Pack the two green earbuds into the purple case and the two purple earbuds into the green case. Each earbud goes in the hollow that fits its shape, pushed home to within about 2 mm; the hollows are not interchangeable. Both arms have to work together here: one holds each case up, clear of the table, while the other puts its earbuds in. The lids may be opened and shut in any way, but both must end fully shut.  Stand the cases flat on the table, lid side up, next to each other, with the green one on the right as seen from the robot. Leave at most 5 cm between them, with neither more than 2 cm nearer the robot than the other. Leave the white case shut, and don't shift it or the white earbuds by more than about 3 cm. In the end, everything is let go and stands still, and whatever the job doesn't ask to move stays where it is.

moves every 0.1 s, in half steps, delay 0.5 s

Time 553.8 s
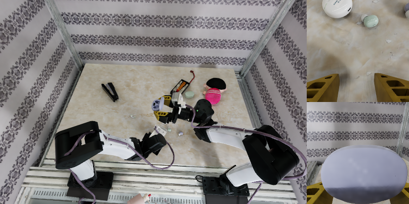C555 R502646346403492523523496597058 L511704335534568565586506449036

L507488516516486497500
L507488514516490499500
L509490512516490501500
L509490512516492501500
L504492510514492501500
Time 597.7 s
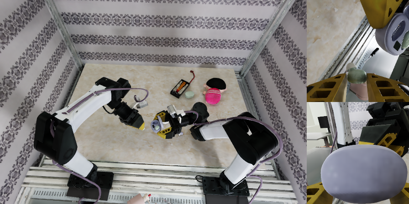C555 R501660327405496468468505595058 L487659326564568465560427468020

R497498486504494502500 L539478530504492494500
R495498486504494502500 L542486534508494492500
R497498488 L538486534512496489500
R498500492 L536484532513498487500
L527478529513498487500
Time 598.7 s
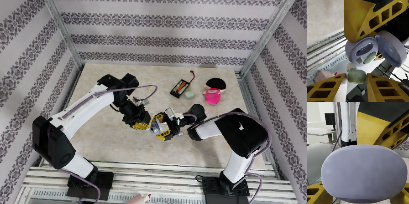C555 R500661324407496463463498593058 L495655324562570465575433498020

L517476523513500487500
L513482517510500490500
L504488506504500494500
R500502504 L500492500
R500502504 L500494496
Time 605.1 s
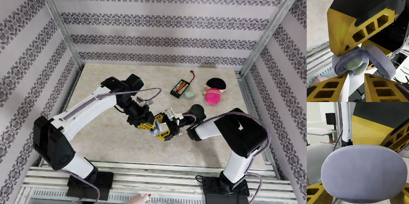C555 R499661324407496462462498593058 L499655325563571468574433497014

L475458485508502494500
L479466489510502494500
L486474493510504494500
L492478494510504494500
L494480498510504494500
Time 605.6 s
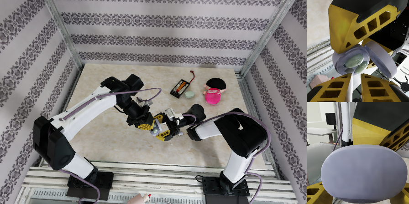C555 R499661324407496462462498593058 L498655324562571467575433498007

L494480498510504494500
L496480500512502493500
L496482498510502494500
L498486498508502496500
L500494502
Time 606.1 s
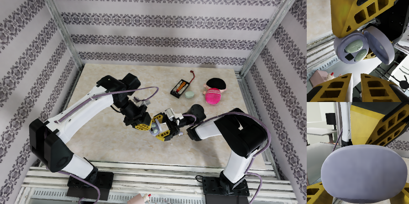C555 R499661324407496462462498593058 L496652323562571466575433499007

hold
L500504502
L500504502
L500504502
L500504502
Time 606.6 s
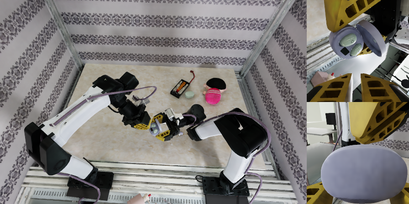C555 R499661324407496462462498593058 L496649322564570469572431494007

L500504502
L500504500
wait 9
R498498504500504500500 L500500506508508502500
R496496510500506500500 L499496512516516503500
R491490524498516502500 L495486530542538506500
R486486539496524504500 L492480544566560507500
R478482553496532506500 L487474557586580506500
R475480563496538508500 L479476559598594507500
R477482563496538506500 L480482551604598505500
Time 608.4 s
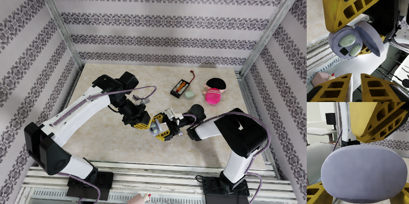C555 R499661324407496463463498593058 L496649323564570469572431493007

R479486555496534506500 L482484543606600503500
R482490541496526504500 L495488530600590501500
R485492529498518502500 L509482526596582498500
R489496519498512500500 L529476521578560496500
R492500508498506500500 L543474518560542499500
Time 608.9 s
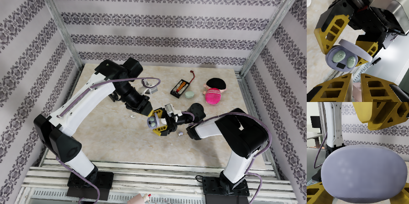C555 R497658332403492478478497597058 L497642334556581481559446440007

R494500502 L551486518540524504500
R494500500 L553492524528512507500
R494500498 L545510528518504507500
R496500498 L533526526514500505500
L523526521512498501500
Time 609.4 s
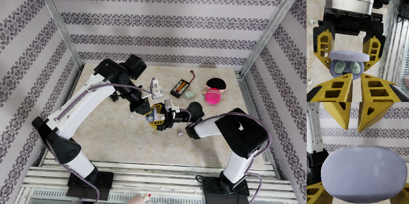C555 R495657339401490491491498600058 L498641336550587496518485403007

L519524517510496500500
L515516513510496500500
L511506512510496500500
L508502510508496500500
L506500508508496500500
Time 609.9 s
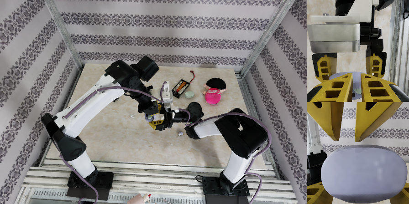C555 R494656339401490492492498600058 L505642337546589500509496400007

L506500508508496500500
L506500508508496500500
L504498506506496500500
L500496504
L498496502
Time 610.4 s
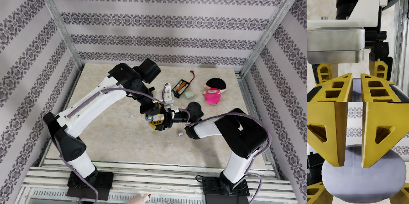C555 R494657339401490492492499600058 L506644338546589501508497400007

L498496500
L498496498
L498494496
L498494496
L500494496
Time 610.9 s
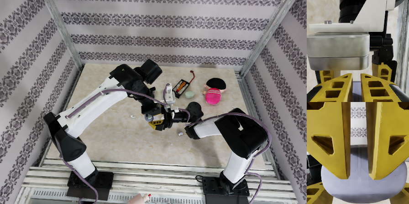C555 R494657339401490492492499600058 L507645339546589504510500400007

L500498498
hold
hold
L490500496500500498500
L480502497500502496500
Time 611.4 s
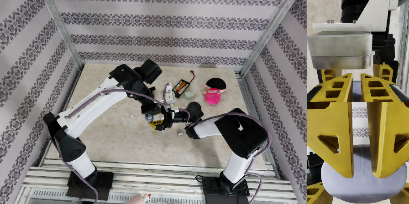C555 R494657339401490492492499600058 L507645339546589505510501401007

L468504495500502492500
L464504498500502490500
L464506504499502484500
L470504503501504480500
L474504503503506474500
L480502505505508472500
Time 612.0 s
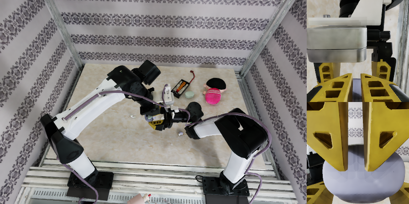C555 R494657339401490492492499600058 L505645338546588506510501401007

L492496506507508474500
L500490508507510476500
L502488508507510476500
L496488508505508478500
L496490506505508480500
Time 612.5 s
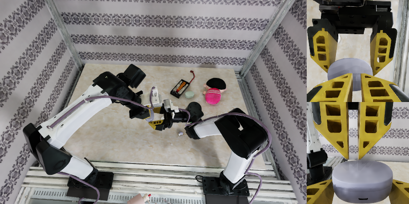C555 R494656339401490492492498600058 L496648337551586506514499401007

L496486504505508480500
L496486502503508480500
L498486504503508482500
L502486504503508486500
L506490504503508488500
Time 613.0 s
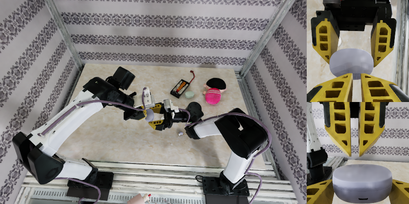C555 R494656339401490492492498600058 L492648337560580507513499401007

L506492504502506490500
L506494506502506492500
L504494506502504492500
L504496506502504494500
L504498504
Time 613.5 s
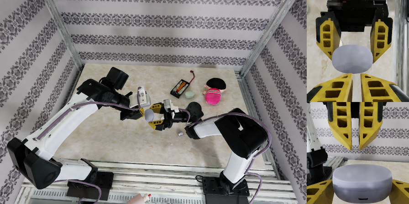C555 R494656339401490492492498600058 L490647337565576508512499401007

hold
hold
hold
hold
hold
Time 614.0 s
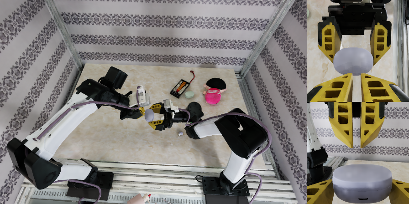C555 R494656339401490492492498600058 L491646337567574507510500401007

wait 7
L500502502496490502540
L502502502492480504540
L504502504484450507530
L506502506478424511511
L508496506471396513506
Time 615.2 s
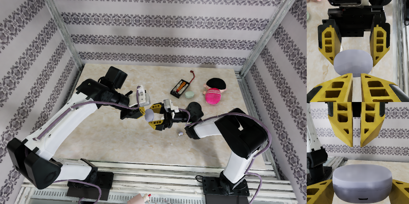C555 R494656339401490492492498600058 L491646337568573507509500400007

L505486514469374515500
L499484524469358515500
L495480530471350515500
L489492531469354517500
L481504525469362519500
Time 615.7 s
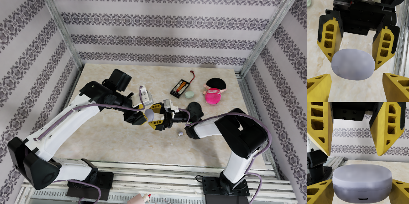C555 R494656339401490492492498600058 L493649336560579513534490407056

L473504517475380519500
L468500509481398519500
L468498501487424515500
L468498497493444514500
L470496493497464512500
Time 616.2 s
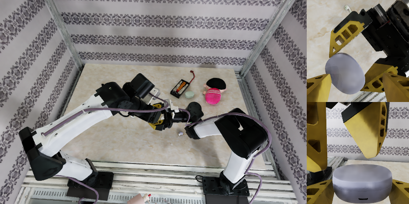C555 R494656339401490492492498600058 L498648338536588530586481452056

L476494493501478512500
L480492495505488512500
L486488499506492510500
L488488501506494510500
L488488501508494508500
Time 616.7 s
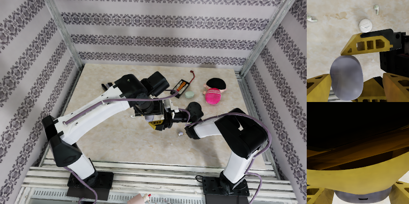C555 R494657339401490492492498600058 L498649341516594530598483502056

L488492501506496508500
L488496501504496506500
L492496502
L496496502
hold
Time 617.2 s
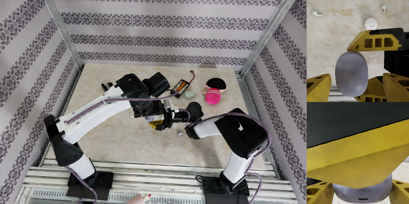C555 R494657339401490492492498600058 L497649340512595530599485508056

hold
hold
L502506498
L504514496
L504522496
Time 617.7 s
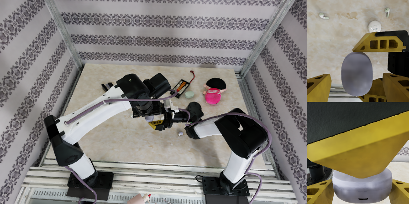C555 R494657339401490492492498600058 L495648340509594532599488509056

L502528496
L504526500
L506518502502500494500
L506514502504500492500
L508512502504500492500
L506508502504500492500
L506500502504500492500
L504498500504500492500
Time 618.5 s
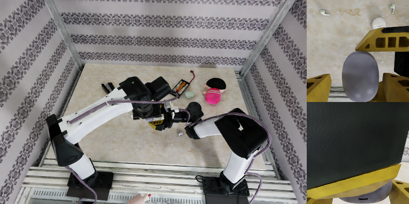C555 R494657339401490492492498600058 L495653339506595530599491510056

L502496498504500492500
L502498498504500494500
L502496498504500494500
L500494498504500494500
L500494498502500494500
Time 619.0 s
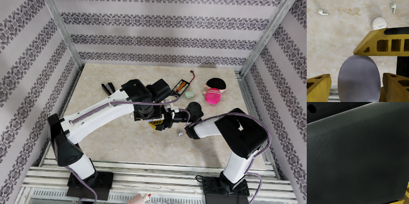C555 R494657339401490492492498600058 L495655340506595530599491510056

L502496500
hold
L502504500
L500504498
hold
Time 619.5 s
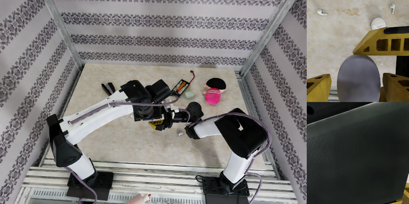C555 R494657339401490492492498600058 L495655339507595531599489510056

hold
hold
hold
L502500500500500500495
L504500500500500500495
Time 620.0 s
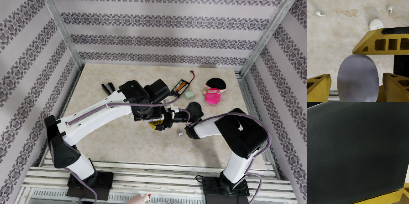C555 R494657339401490492492498600058 L495655340509594532599488510056

L504500500500500500490
L504500500500502500490
L504500500500502500490
L502500500500502500490
L500500500500502502490
L500500500500502502495
R500500500500500500517 L500500500500500502495
R500500500500500500517 L500500500500500502495
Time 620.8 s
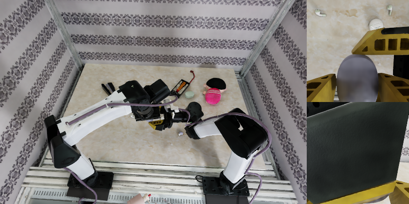C555 R494657339401490492492498600058 L496655340509594532599487510043

R500500500500500500512 L492498500500500502505
L486498499
R512498507498506498500 L472496497
R525494515496512498500 L458496496
R547490526494520494500 L450494494
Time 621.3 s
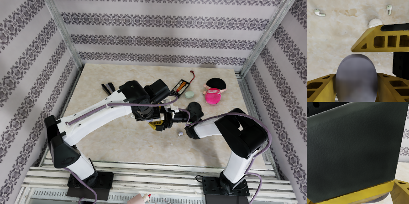C555 R494656339401490492492498600068 L496655340509594532599487510042

R570498541488530491500 L448490496
R568508545483532489500 L456492498
R568520547479534489500 L470498497
R568528551475534487500 L480500497496506504500
R564534547475532487500 L486502499496506504500
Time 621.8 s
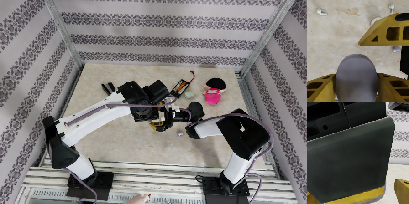C555 R495654339401488493494496600074 L494655339509594532599488510042

R568534549475534489500 L490522498496506504500
R572538547475536489500 L498542500496504504500
R568542543475532489500 L500550502498504504500
R570544545477534489500 L512554507500506502500
R574550547477534489500 L521556511502506500500
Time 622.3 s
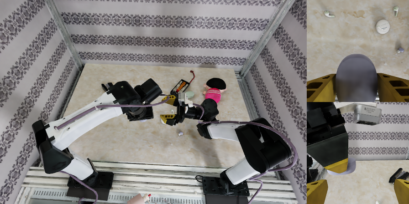C555 R511648348401491514514498599074 L489654339509594533599487509042

R568554541478532491500 L523554511504506500500
R572556541478532491500 L527564511502508502500
R572558541478534491500 L531572511502510504500
R564552535480530491500 L529566511502508506500
R560552531482528493500 L528574509502508508500
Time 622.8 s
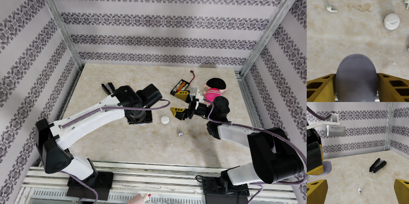C555 R524649356406495533533503594074 L488663338505595530599492508042

R557554529482526493500 L529578511504510508500
R545548520484520495500 L519564511504506506500
R533546515484516495500 L516570509506508508500
R524544509484512495500 L520574509506508508500
R520542507486510497500 L516562509506508508500
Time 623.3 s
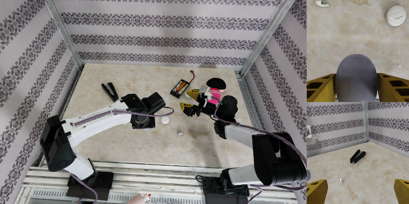C555 R536653363413500549549507587074 L491673338505596528600494505042

R516538503486508497500 L514570507504508508500
R510536502488506499500 L510566510506506508500
R510536500488506499500 L508560508506506508500
R510536500488506499500 L504560508506506508500
R508534500488504499500 L500552510506504506500
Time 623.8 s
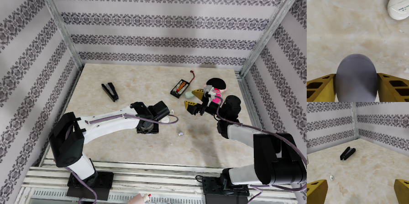C555 R542656367418503557557509582074 L495686337503596528600497501042

R508528502490504498500 L498544510506504504500
R506520502492502498500 L498542508504502504500
R502518502494502498500 L498540508504502504500
R500514502 L496538508504502506500
R500510500 L494536506504502506500
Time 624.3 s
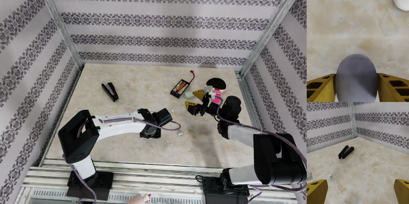C555 R543658367419505558558510580074 L497697337501596528600499498042

R498506500 L494532504504502506500
L492532504502502506500
L492530504502502506500
L492528504502502506500
L490528502502502508500
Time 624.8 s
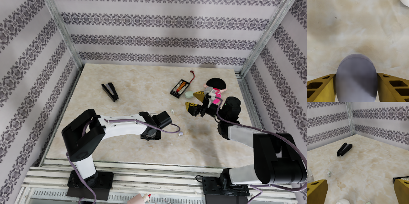C555 R544660367420507559560512579074 L498701337502596529600499498042

L490524502502502508500
L490522502502502508500
L490520502502502508500
L490518502502502508500
L488518503502502508500
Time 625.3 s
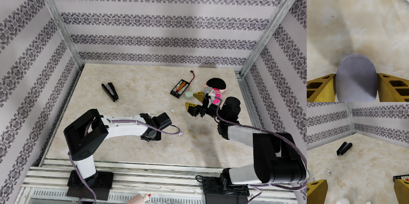C555 R544661367420508559560513579074 L498704338502596529600498498042

L488518503502502508500
L490516500502502506500
L494508500
L498504502
L496504500
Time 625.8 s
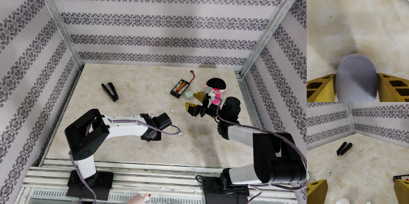C555 R544661367420508559560513579074 L498705338502596529600498498042

L496502500
R502504510500504500500 L496502500500500500514
R507512518498508498500 L496502500498500502512
R516532541494522494500 L498498500498500500507
R523544563494532492500 L500494502
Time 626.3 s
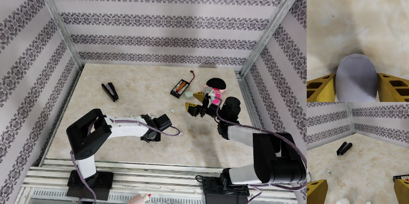C555 R544661367420508559560513579074 L497706338500595530600501497042

R534566587491546486500 L502482502
R539574604491554482500 L502472500
R547570614497560478500 L504452500
R553564616501562474500 L506432500
R553556604503558474500 L508412500
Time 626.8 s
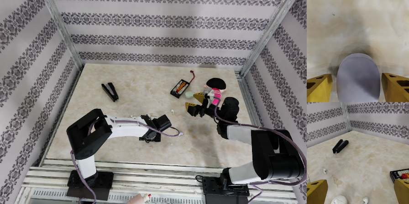C555 R546666370424512564565515575074 L497707338500595530600502496054

R550546592505554474500 L506396498
R544528576507544476500 L502394496
R537518566507536480500 L498400494
R528502551509526486500 L494420492
R518496539510520490500 L492438490
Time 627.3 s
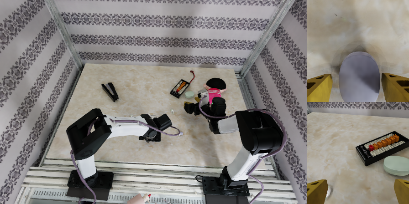C555 R553690385450533580586515548074 L497705338498596529600503496054

R507488528508512494500 L492454490
R499480524510506498500 L496460492
R497474522510502500500 L500462496
R495476520510502500500 L504460498504498494500
R493478518510500500500 L504460500504498494500
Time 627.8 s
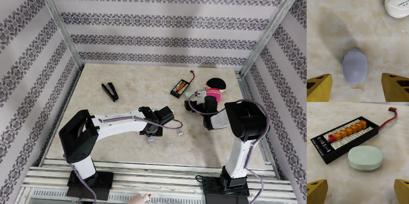C555 R561701395475542587597503526074 L498691338500595530600502496054

R493478518510500500500 L506460500504498494500
R493480516508500502500 L506466500504498494500
R494484510506500502500 L502480498
R496488506 L498496496
R498494502
